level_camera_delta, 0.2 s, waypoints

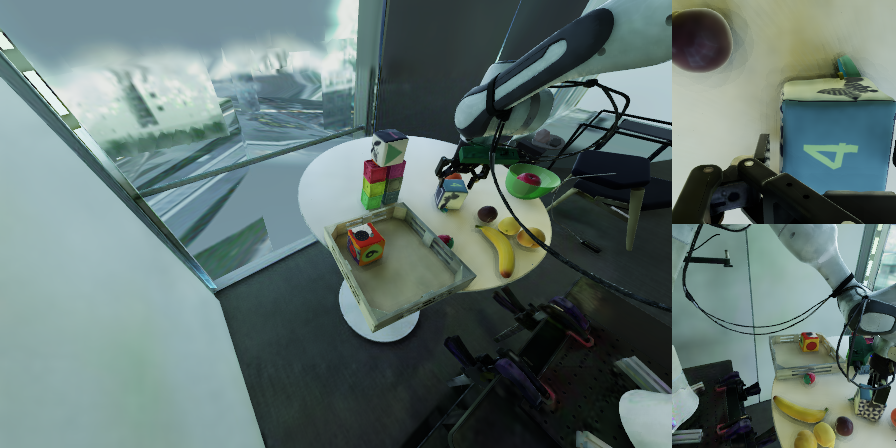R 397 445 598, 1 100 0, -99 1 14, 87. Camera 516, -1 72 69, 100 1 0

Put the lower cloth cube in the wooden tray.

R498514500501497502501
